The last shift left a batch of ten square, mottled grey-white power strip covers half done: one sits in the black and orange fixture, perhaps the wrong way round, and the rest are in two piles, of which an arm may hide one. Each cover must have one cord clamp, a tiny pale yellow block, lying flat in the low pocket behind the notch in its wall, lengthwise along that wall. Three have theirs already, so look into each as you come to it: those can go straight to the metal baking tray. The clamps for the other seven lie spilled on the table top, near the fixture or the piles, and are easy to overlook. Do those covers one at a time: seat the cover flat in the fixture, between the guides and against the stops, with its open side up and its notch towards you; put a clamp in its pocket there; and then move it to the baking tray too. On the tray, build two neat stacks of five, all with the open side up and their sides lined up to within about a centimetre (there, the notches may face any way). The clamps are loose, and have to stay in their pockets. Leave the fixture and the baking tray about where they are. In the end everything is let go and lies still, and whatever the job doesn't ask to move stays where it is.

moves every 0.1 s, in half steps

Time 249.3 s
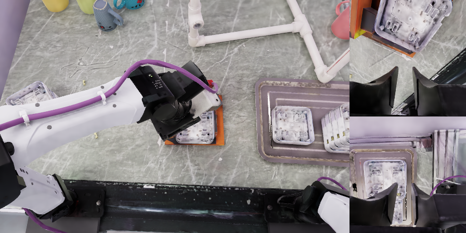C571 R615637284566575496493501400030 L492658297518598512552501415031

L386510518487404514500
L387510515486404512500
L388510512486406512500
L389512510483406510500
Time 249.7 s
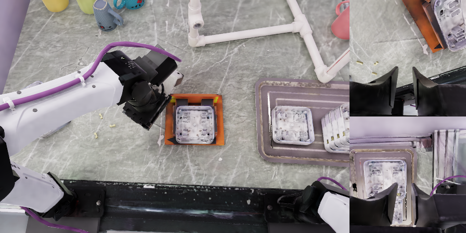C571 R615637284566575496493501400030 L475660303506599510585500448031

L389512507482408508500
L394512507481410506500
L399512504480412505500
L417518498482424501500
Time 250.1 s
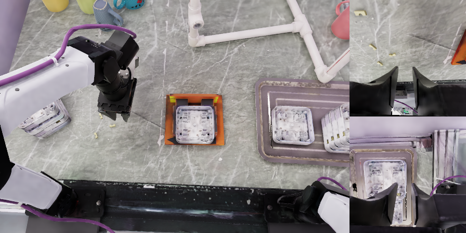C571 R615637284566575496493501400030 L458663308500600504600501492031

L432526492481434499500
L456534483483454498500
L474538482487468498500
L491536480490484499500
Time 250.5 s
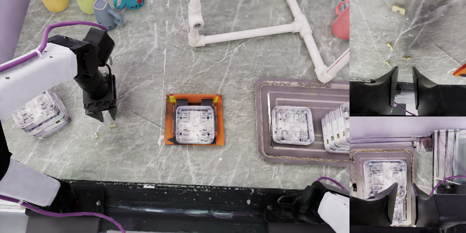C571 R615637284566575496493501400030 L449667308499600497599502517031

L499530487495492498500
L502520492496496497500
L503514494
L501510490
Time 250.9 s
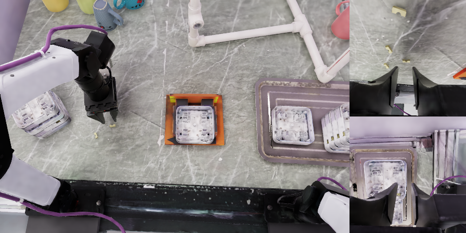C571 R615637284566575496493501400030 L449669308500600496598501518031

L500508488
L499508487
L499508487
L500506488
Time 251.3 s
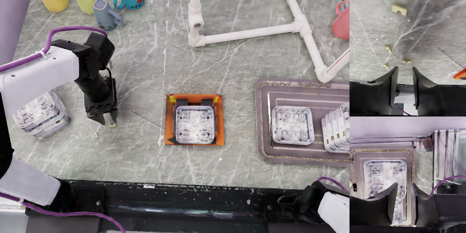C571 R615637284566575496493501400030 L449669307500600495598501519031

L501504493
hold
hold
hold
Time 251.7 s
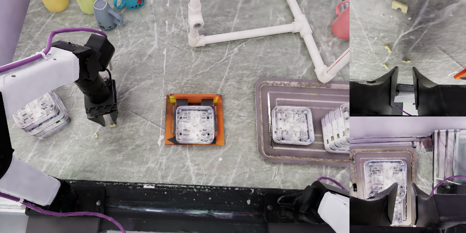C571 R615637284566575496493501400030 L449670307500600495598501519031

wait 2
L500502500
L501504502
L503510501
L505514502500502500500
L505520502
L505522502
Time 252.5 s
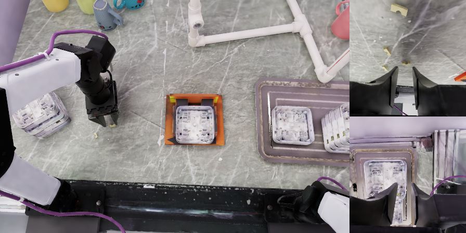C571 R615637284566575496493501400030 L449672307500600494598501519031

L506520503
L506518503
L505512504
L504510503
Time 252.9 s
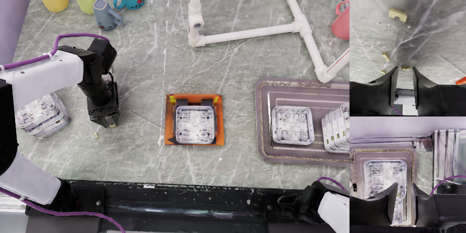C571 R615637284566575496493501400030 L449674307500600494598501520031

L504504503
L504504500
L504502500
L503502498
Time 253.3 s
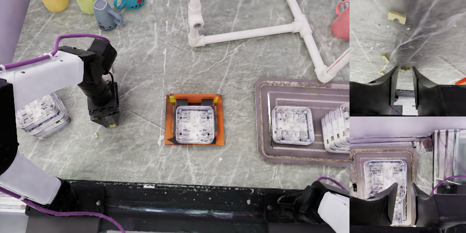C571 R615637284566575496493501400030 L450675307501600495598500520031

hold
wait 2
L500500500500502500479
L500500500500502500479
L500500500500502500486
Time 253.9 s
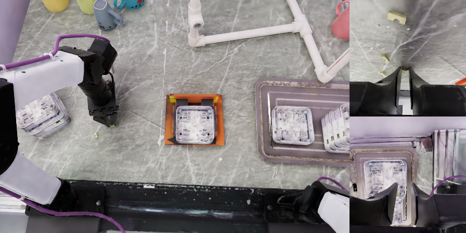C571 R615637284566575496493501400030 L450675307501600495598501520016

L500500500500502500494
L500500500500502500494
L500500500500502500494
L500500500500502500504
hold
L500494500
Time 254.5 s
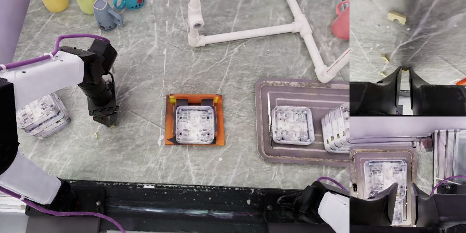C571 R615637284566575496493501400030 L449675307500600495598501519016

L500490500
L504474500
L509458500
L535438497502502499500
L563420497503504498500
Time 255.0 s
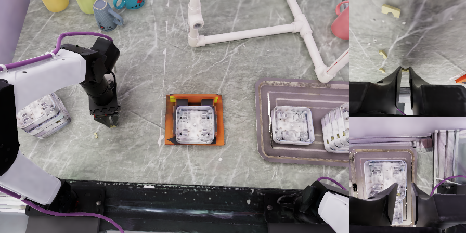C571 R615637284566575496493501400030 L452672306500600493599501516016

L607414491505506497500
L639416482503506498500
L663428471500504500500
L673444465497502502500
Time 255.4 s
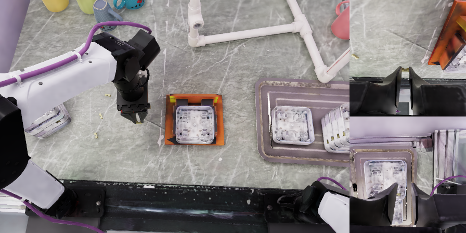C571 R615637284566575496493501400030 L476661305502600498600498504016

L674466463493498504500
L671478462491498505500
L656486468493496504500
L640490472495496503500
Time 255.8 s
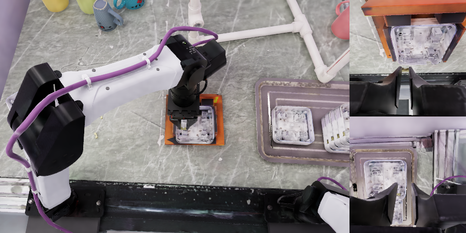C571 R615637284566575496493501400030 L506660300502600497600498497016

L597502478496494505500
L566512484496494505500
L529518491497492506500
L508520498497492504500
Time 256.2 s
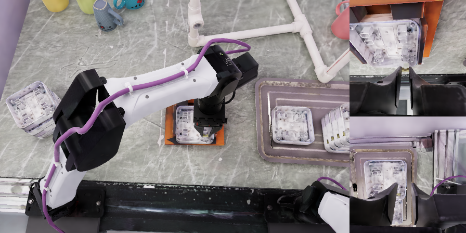C571 R615637284566575496493501400030 L517664297500600495600500495016

L499514503499492503500
L500508504500492500500
L500506504500494500500
L500504504500494500500
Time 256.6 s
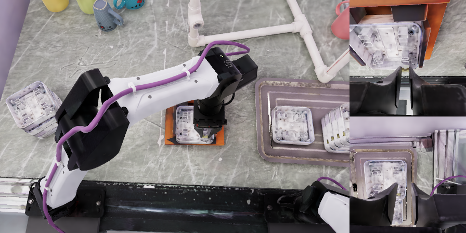C571 R615637284566575496493501400030 L517665297499600495600500496016

L499504503
L499502503
L499502503
hold
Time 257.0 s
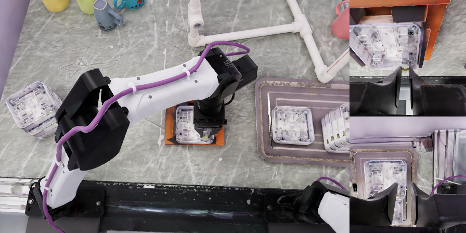C571 R615637284566575496493501400030 L517665297500600495600500497016

hold
hold
hold
hold
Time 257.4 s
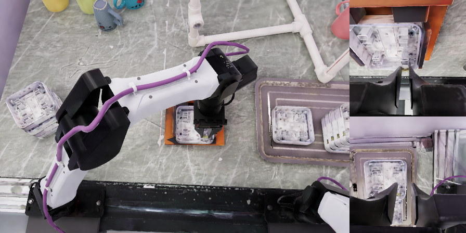C571 R615637284566575496493501400030 L517665297499600494600501498016

hold
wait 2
L497500506
L494502510502498499500
L494506510
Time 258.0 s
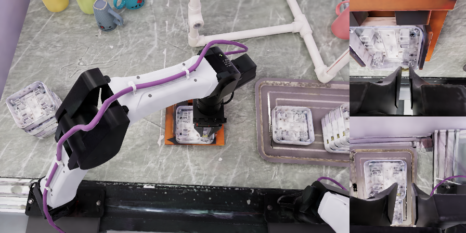C571 R615637284566575496493501400030 L517665298499600494600501499016

L496508509
L497512504
L500512500
L501516493
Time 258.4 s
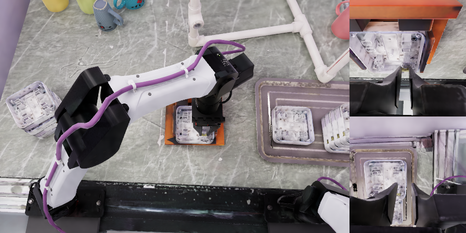C571 R615637284566575496493501400030 L516667298500600495600500500016

L504516486
L506512485
L509510483
L507506487
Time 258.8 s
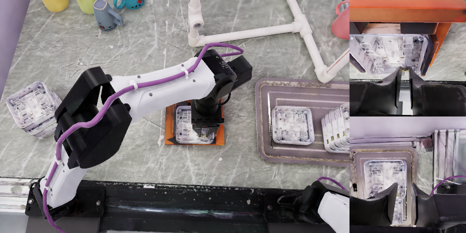C571 R615637284566575496493501400030 L516668298500600495600500501016

L507506487
L505504488
L505502488
L506500490
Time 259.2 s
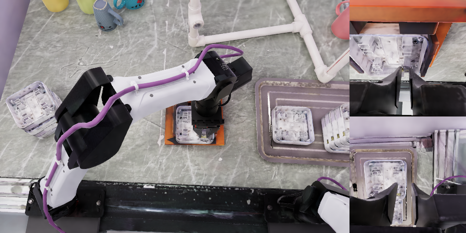C571 R615637284566575496493501400030 L516669298500600495600500501016

L505500488
L504500491
L502500495
hold
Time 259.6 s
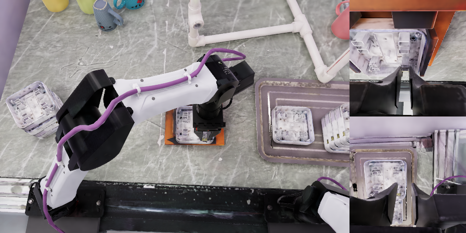C571 R615637284566575496493501400030 L517669296499600495600501500016

L499496503
L499496503
L499496503
L499496503
L499496503
L499496503
L499496503
L499496503
R491500500501490502500 L501496502500500500514
R480498502501482502500 L500496500500500500505
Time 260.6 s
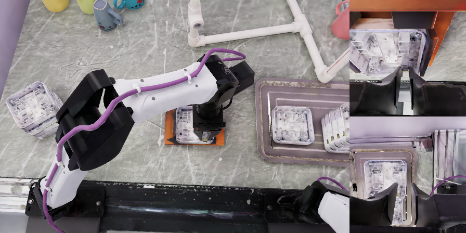C571 R615637284567575497494501400030 L517670296500600495600500500022

R456498504500462504500
R436500504499444507500 L501496502502500499495
R412506503496426509500 L501494506
R398508502492414511500 L500492512
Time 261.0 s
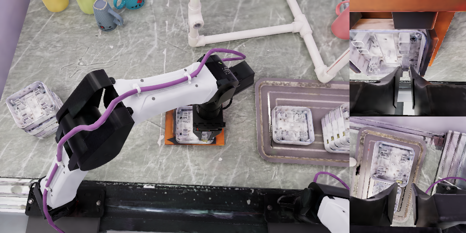C571 R605635287564575518522505403030 L517670296499600495600501500021

R387510499488406511500 L500480516
R387514494484404511500 L501468518
R388514492480404509500 L496450525
R388516489479404507500 L486440528
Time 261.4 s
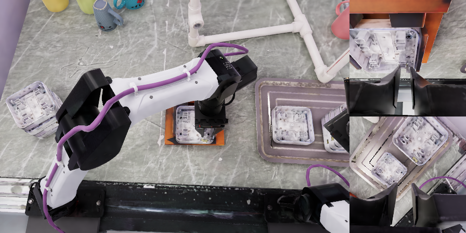C571 R588634289545578544566505425030 L518665298501600496600499500021

R387514490480402505500 L453438535
R388510492481402504500 L426440539
R389506493483402503500 L380452548497506504500
R387502499484402504500 L350460559497508504500
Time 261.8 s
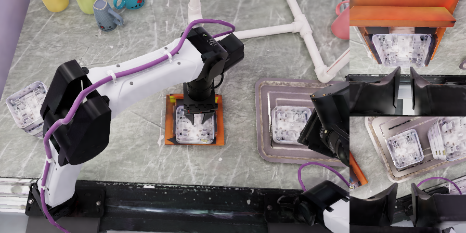C571 R571636287519583553594500466030 L508658305501600496600499502021

R382496506487402505500 L326482562497512504500
R374490513490400506500 L323500569499514503500
R369480516494398506500 L323518569501518502500
R366476518496396509500 L331524574503520501500
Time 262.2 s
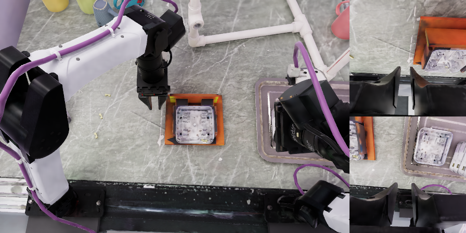C571 R556637287496588547599497514030 L480658315498600492600502503021

R366478518496394509500 L335526578505522497500
R366482515496394509500 L336526580507522496500
R363498512498392508500 L354530570507522496500
R362510511498390508500 L372534562506522499500
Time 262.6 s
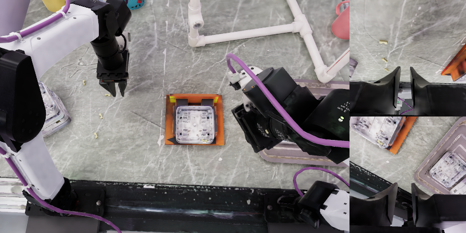C571 R539639288478592533581498559030 L454662327499600494600501501021

R362532511499390507500 L412538544506522499500
R361546513499390507500 L443546529502520499500
R361554513500392509500 L473550513497516499500
R360558516501396511500 L487548505496512500500
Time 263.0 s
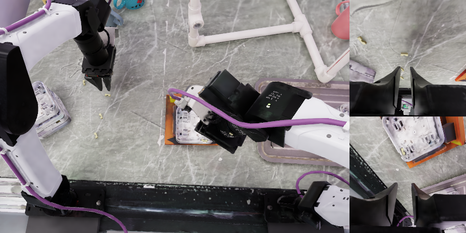C571 R524651288473595513543500590030 L445666331499600497600501495021

R375548515503410514500 L494538501496508500500
R390540513504422516500 L494528501497504499500
R417520512505444518500 L496522500
R435508511504462519500 L495522498
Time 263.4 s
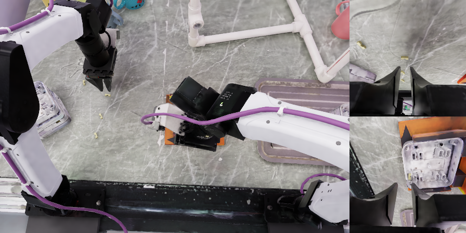C571 R513661289471596502511501599030 L445667332499600498600501493021

R452494508504476519500 L495520496495502498500
R460486506503486517500 L495518496495502498500
R465484503500490516500 L495518496495502498500
R470484500499492514500 L498514497
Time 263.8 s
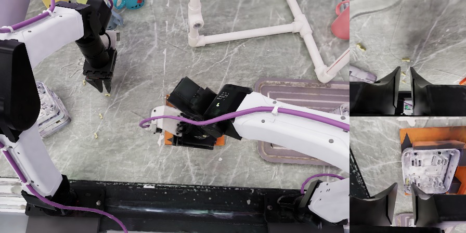C571 R511662290469595502505499600030 L444669331498600496600501493021

R472486499499492514500 L501506497
R473486501498494513500
R476486502500494512500
R482488501500496509500
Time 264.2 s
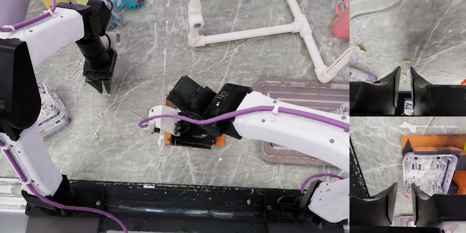C571 R508661290465594501503500600030 L444670331498600495600501492021

R489492501
R497496499
hold
hold
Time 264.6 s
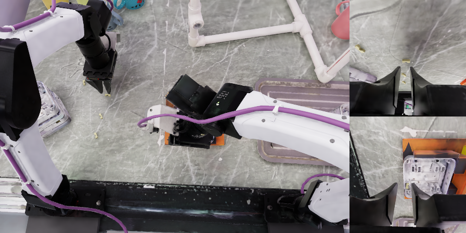C571 R507660290463593500502500600030 L444670331499600495600501492021

hold
R503500501 L503500501500502500510
R503504501 L504502500500506500510
R503512498 L505508502501508502507
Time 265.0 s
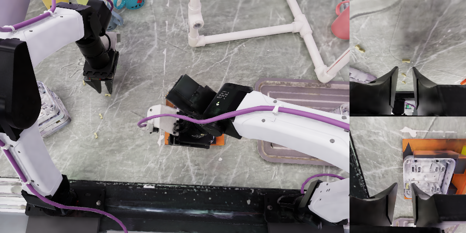C571 R507660290463593501502500600030 L444670331499600495600501492030

R505520497 L505512502501510502500
R508532498 L507520501501510502500
R516544496497502499500 L505524502500510500500
R521554493 L506526503500508500500
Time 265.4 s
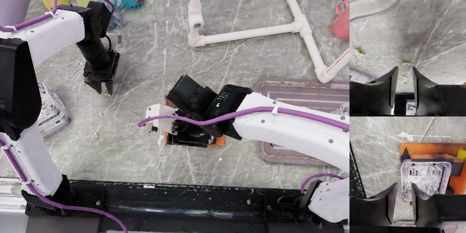C571 R506661291460592502502498600030 L444672331499600496599501489031

R522556490495500496500 L506524503
R517548493497500495500 L506520503
R517544493496500493500 L505516502
R519540494495502491500 L505512502
